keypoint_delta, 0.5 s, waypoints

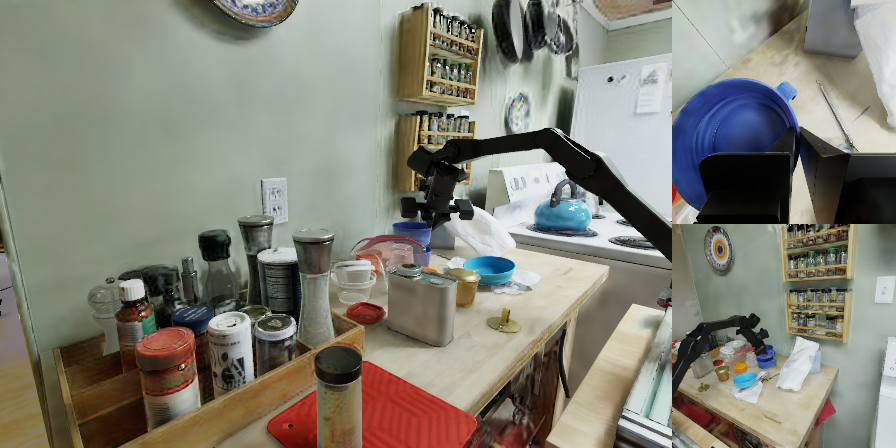R 259 207 918, -4 84 53, 100 4 0, 2. Camera 316, 0 21 98, 100 1 0

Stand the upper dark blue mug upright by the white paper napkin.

R619389447505500501496500501
